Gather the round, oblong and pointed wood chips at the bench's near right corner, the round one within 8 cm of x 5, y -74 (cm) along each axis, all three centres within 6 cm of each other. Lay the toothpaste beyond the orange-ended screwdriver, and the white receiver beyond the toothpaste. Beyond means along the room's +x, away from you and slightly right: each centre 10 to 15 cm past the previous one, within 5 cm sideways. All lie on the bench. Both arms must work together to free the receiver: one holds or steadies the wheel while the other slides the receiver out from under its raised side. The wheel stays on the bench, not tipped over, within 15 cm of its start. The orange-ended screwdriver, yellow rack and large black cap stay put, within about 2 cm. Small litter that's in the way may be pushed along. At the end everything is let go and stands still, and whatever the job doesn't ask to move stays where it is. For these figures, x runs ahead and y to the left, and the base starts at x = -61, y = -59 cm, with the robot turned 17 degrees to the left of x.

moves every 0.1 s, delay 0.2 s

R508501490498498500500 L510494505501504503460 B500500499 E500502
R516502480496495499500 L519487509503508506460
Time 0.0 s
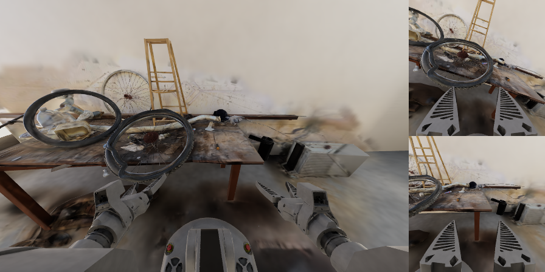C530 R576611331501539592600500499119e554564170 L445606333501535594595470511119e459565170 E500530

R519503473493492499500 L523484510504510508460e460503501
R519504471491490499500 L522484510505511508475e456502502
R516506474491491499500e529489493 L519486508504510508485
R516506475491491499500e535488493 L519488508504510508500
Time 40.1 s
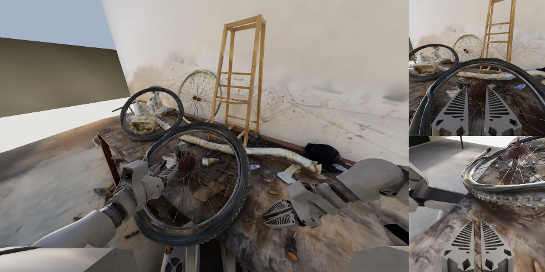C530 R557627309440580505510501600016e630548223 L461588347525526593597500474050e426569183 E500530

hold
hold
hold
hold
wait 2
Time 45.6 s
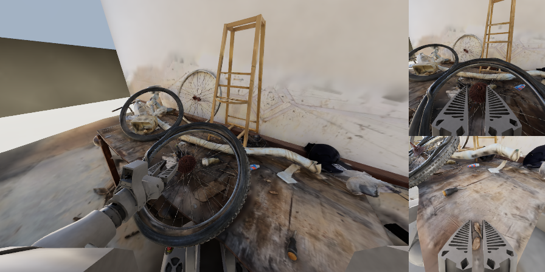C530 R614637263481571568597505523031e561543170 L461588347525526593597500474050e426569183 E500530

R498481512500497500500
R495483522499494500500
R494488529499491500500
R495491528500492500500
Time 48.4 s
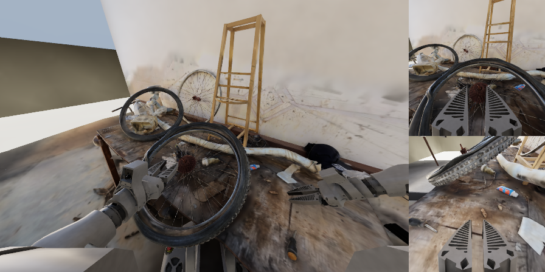C530 R600633339434570526541505591032e632550238 L461588347525526593597500474050e426569183 E500530

R499499512501498500500e500503512
R498500509e499505509
R499494514503499500500
R499497509
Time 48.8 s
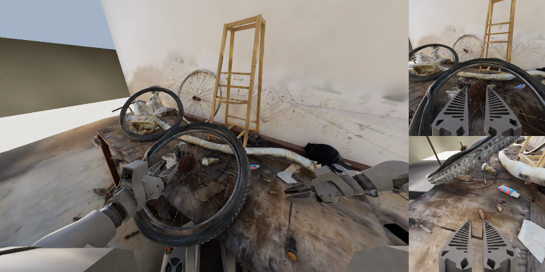C530 R599635342433571524539506592032e632549244 L461588347525526593597500474050e426569183 E500530

R499498508501499500500
R499499508
R499498507e498510505
R499498505e498512501
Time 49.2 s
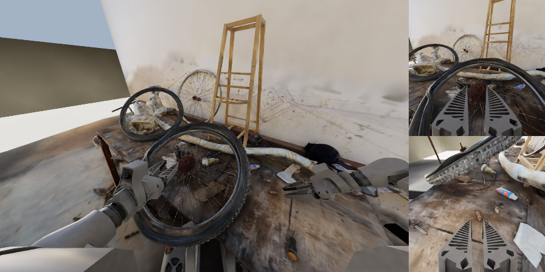C530 R599635345433570523537505593032e632549247 L461588347525526593597500474050e426569183 E500530

R498494507
R499498502
hold
hold
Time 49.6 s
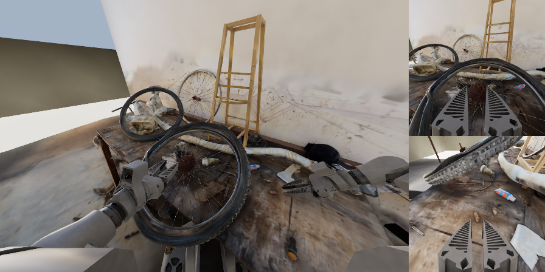C530 R599634347433570524537503593032e632551248 L461588347525526593597500474050e426569183 E500530

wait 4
R490504504
R483507506500499500500
R485504507
R488502508e497514503
R489503507e495520501
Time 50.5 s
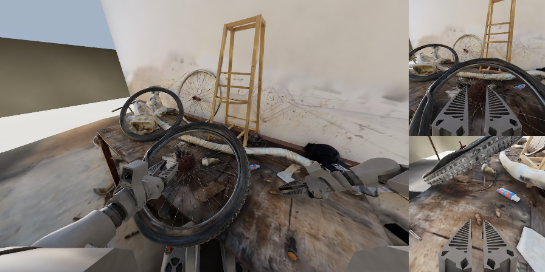C530 R595637347433570523537505593032e632552248 L461588347525526593597500474050e426569183 E500530

R490499511
R494499507
R496502505e496513502
R497504504e495516501
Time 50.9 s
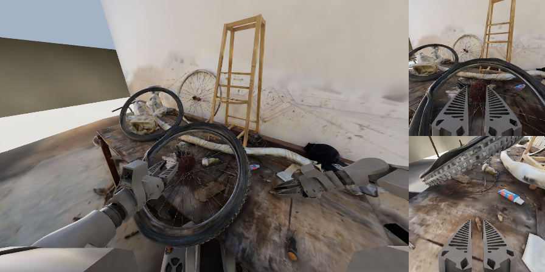C530 R591638349433570523536504593032e631556248 L461588347525526593597500474050e426569183 E500530

R496501505
R498500504
R499503502
R499503502
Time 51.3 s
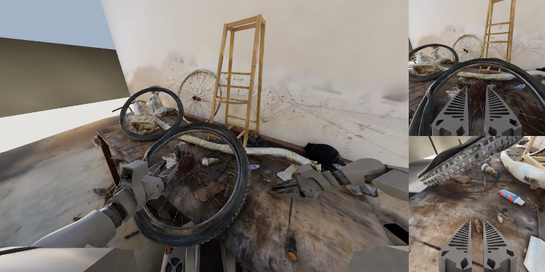C530 R589639349433570523536504593032e630560248 L461588347525526593597500474050e426569183 E500530

R500502502e496509501
R501502501e496510501
R500501502
R500502501
